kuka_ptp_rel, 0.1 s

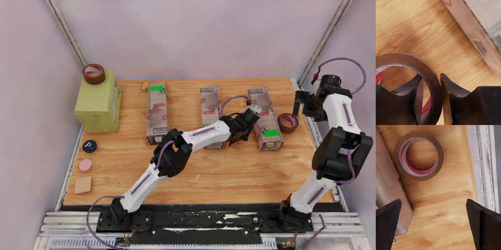R joints -19 103 88 -46 -3 -5, 397 -434 152, 47 -11 -87, -23 -97 -1, 87. L joints -56 141 122 -28 -16 -16, 370 -182 64, 58 -38 -72, -56 -83 0, 21. Camera -177 42 951, 55 2 -83, 1 -100 -2

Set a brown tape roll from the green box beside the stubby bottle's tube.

R: GRIP(87.7)
L: PTP_REL {A1 0.00, A2 0.06, A3 0.19, A4 -0.24, A5 0.02, A6 0.08}
L: GRIP(0.0)
